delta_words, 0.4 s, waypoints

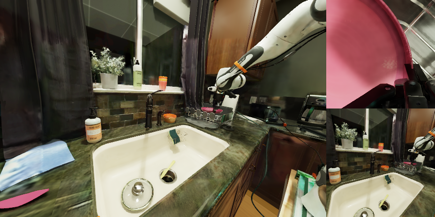R 448 168 816, 6 96 27, -21 28 -94, 3. Camera 305, 1 21 98, 100 -6 0

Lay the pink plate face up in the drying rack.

R right 2 down 20 near 3 cw 1 close 3
